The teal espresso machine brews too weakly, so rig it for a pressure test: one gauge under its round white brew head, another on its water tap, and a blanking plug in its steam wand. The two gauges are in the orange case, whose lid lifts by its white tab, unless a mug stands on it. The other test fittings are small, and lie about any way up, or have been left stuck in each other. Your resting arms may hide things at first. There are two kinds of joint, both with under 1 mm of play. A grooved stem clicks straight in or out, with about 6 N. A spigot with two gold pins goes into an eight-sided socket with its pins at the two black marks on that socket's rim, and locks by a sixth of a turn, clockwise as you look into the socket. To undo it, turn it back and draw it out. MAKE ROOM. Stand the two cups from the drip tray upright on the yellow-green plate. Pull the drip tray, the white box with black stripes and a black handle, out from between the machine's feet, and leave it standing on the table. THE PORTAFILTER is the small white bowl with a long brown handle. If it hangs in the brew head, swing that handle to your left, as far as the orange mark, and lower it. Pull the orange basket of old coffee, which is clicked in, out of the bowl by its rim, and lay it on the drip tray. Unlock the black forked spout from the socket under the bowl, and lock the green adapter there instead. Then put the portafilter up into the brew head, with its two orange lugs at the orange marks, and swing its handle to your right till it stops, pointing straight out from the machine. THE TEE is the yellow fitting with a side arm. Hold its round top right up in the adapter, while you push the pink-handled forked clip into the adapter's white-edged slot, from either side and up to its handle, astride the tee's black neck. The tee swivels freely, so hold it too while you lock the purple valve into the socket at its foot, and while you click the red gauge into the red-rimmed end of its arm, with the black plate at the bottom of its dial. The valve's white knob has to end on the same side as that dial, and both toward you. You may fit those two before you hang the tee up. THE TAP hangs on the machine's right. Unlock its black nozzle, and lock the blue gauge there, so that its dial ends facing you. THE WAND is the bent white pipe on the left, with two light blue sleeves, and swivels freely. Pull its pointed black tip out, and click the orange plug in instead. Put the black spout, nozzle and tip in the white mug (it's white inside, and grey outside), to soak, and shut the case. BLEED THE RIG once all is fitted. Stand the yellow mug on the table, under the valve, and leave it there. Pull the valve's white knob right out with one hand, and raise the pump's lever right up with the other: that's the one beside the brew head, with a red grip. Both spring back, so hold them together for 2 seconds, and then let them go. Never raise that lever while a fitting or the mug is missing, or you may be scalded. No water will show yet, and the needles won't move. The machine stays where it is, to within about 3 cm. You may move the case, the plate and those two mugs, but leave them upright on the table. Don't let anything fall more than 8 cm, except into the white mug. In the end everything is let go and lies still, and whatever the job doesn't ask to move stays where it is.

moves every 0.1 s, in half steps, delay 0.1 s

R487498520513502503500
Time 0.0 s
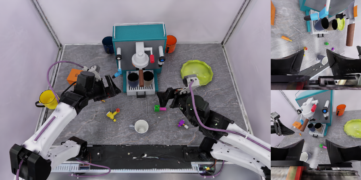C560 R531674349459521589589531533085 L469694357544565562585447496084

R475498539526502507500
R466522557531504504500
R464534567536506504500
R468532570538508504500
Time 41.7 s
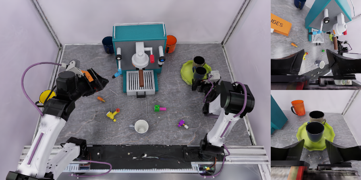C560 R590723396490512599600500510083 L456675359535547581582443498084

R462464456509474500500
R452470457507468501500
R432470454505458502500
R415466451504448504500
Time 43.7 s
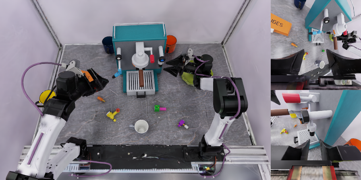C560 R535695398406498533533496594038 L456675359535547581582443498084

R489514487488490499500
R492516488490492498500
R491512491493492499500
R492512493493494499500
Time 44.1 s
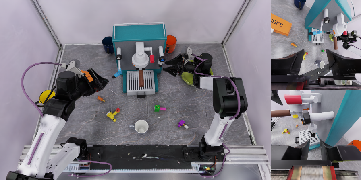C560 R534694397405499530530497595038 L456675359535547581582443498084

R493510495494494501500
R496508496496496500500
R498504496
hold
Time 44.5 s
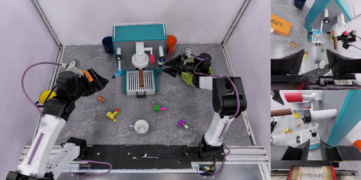C560 R533696396404500528528499596038 L456675359535547581582443498084

hold
R500496500
R501496502
R501496502
R501496502
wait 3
R488494504502502504500
R479488506503502505500
R469490509503504505500
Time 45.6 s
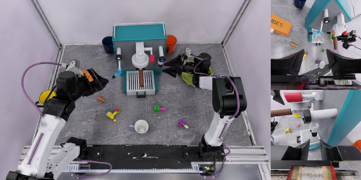C560 R533696396404500527527500596038 L456675359535547581582443498084

R468498512
R472502516499506503500
R478502518
R487500518499506503500
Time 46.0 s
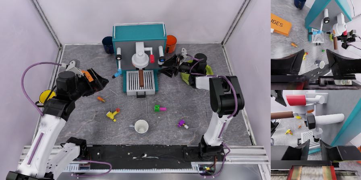C560 R528695395403498524524499597038 L456675359535547581582443498084

R495500516498506501500
R501502515498506501500
R504502512498506501500
R503506510498508501500
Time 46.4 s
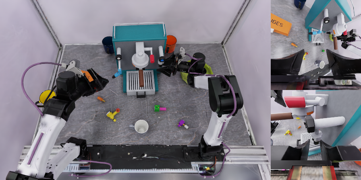C560 R526694396403498524524498597038 L456675359535547581582443498084

R503506510496506502500
R504506509496506502500
R503506505
R502502504
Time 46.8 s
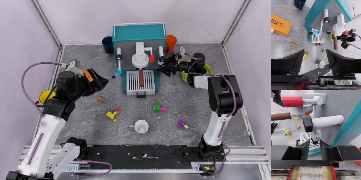C560 R526695397403498526526500597038 L456675359535547581582443498084

hold
hold
hold
hold
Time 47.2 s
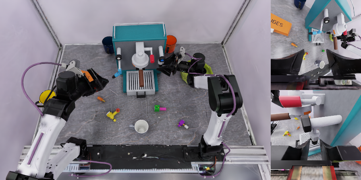C560 R526695398404497527527499596038 L456675359535547581582443498084

R501504497
R501504497
R501504497
R501504497
R501504497
R501504497
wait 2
R499500498500500500462
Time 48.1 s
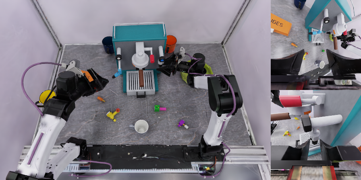C560 R526695398404497527527500596038 L456675359535547581582443498084

R499500498500500500462
R500500500500500500475
R500500500499500498479
R500500500500500500479
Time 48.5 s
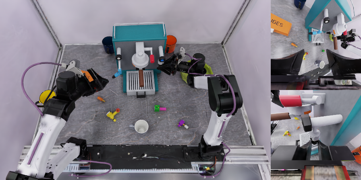C560 R526695398404497527527500596021 L456675359535547581582443498084

R499500498500500500479
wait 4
R503500505500516500490
R504498512500530500490
R505498511500544500490
R506498513498550501490
R506498513498552501490
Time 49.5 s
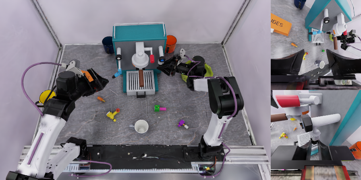C560 R526695398408497539539499592021 L456675359535547581582443498084

R509498513498552501490
R509498513498552501490
R510498511498552501490
R511500513498552501490
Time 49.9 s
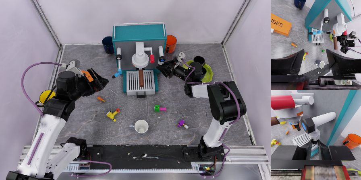C560 R526695399420497560560500580021 L456675359535547581582443498084

R513500512498552501490
R513500512498552501490
R513500509498554501490
R513500509498554501490
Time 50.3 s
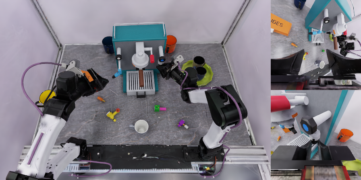C560 R527695400435497576576500565021 L456675359535547581582443498084

R513500507498554501490
R512500505498552501490
R511500504498550501490
R511500504497548499490
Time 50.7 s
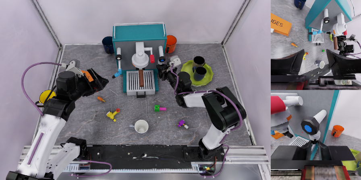C560 R527695400456496590590500544021 L456675359535547581582443498084

R508500503497546499490
R508498503499534498490
R504498504499522498490
R504498503500512500490
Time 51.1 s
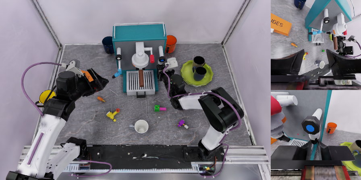C560 R528695400474497596596500526021 L456675359535547581582443498084

R500498504500506500490
R500496504
R500496504
R500496504
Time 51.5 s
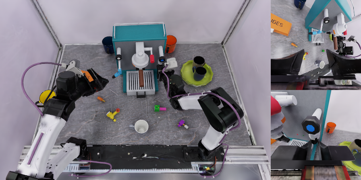C560 R528695400475497597597500525021 L456675359535547581582443498084

R500496504
R500496504
R499496503
R499496503
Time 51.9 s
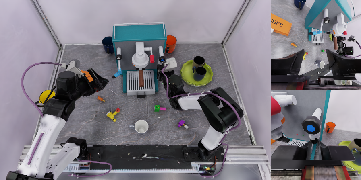C560 R528695400477498597597500523021 L456675359535547581582443498084

R500496504
R500492504
R499490503
R497490504
R497490504
R497490504
R496490502
R496490502
R496490502
R496490502
R496490500
R496490502
R498496501
R498502501505500502490
R498510501
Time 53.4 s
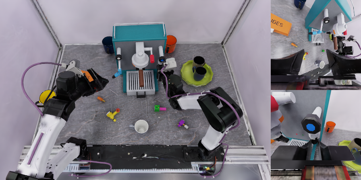C560 R528696400478499597597500522021 L456675359535547581582443498084

R498514501
R499520498
R500526496
R502532495
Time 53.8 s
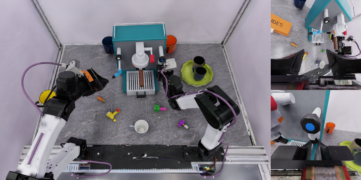C560 R528696401478495598598501522021 L456675359535547581582443498084

R504538494494498496490
R503538492493498495490
R502538490490498494490
R501540488490498494490
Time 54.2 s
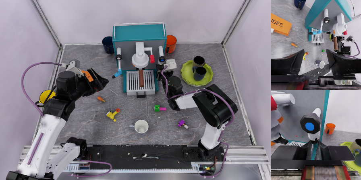C560 R528696402479492597598502521021 L456675359535547581582443498084

R501540488490498494490
R504538489490498494490
R504538489489498492490
R504540489489498492490
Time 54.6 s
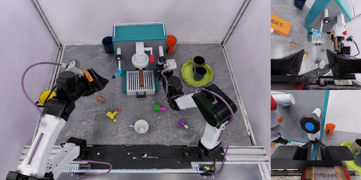C560 R528696402479492597598502521021 L456675359535547581582443498084

R504540489489498492490
R504538489489498492490
R504534489490498494490
R502522490494498496490
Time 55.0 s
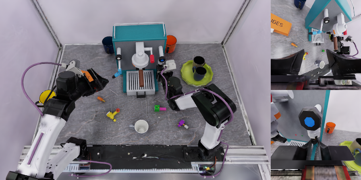C560 R528698402479494597598501522021 L456675359535547581582443498084

R500508496
hold
R500496500
R500496500
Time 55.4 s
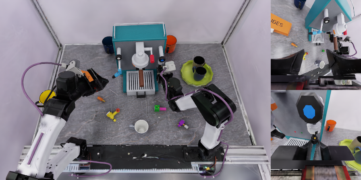C560 R528702401478497597597499522021 L456675359535547581582443498084

R500496500
R500496500
R500496500
R500496500
R501496502
R501496502
R500496500
R500496500
R500496500
R501496502
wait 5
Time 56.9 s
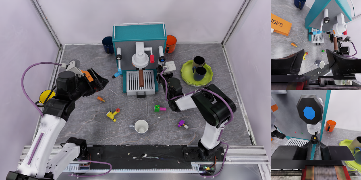C560 R528701401477497597597499523021 L456675359535547581582443498084

hold
R497512490491496496490
R492522479485492492490
R491528473481490489490
R491524469481488489490
R489512465482488491490
R487510464482486491490
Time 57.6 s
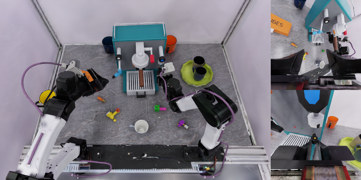C560 R528706398474505597597497526021 L456675359535547581582443498084

R485516456479484488490
R487522451473482487490
R486524445470480484490
R486522440470480484490
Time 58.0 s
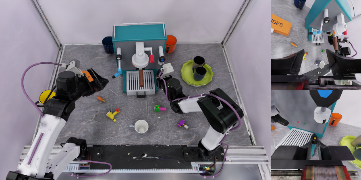C560 R526708393469514594594495532021 L456675359535547581582443498084

R487518437469480482490
R489520434466480481490
R491518433465480479490
R492512435465480479490
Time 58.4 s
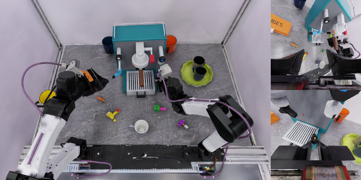C560 R525709386462528588591493541021 L456675359535547581582443498084

R490500436466478481490
R488488436469478482490
R488480436469478482490
R490480436470480481490
